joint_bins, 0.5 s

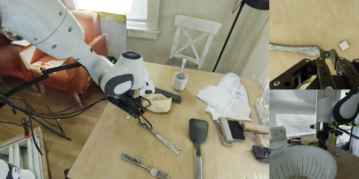R joints 9 23 -4 -128 0 151 -15, 543 49 72, 1 -2 -100, -37 93 -2, 17. Camera 328 -348 688, 35 63 -70, 87 -50 -2

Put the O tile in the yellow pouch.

113 153 137 180 122 101 77 0
